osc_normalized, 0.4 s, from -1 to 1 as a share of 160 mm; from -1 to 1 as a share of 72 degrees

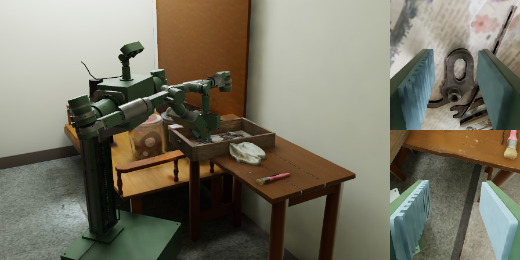R 454 -200 236, 29 57 -77, 89 -45 0, 39. L 333 230 41, 0 1 -100, -98 17 1, 32. Camera 944 -1614 804, -32 88 -34, 94 34 0

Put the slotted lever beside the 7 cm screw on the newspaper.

[0.000, 0.000, 0.000, 0.000, 0.000, 0.000, 0.12, -0.015, -0.047, -0.050, -0.001, -0.001, 0.001, 0.26]
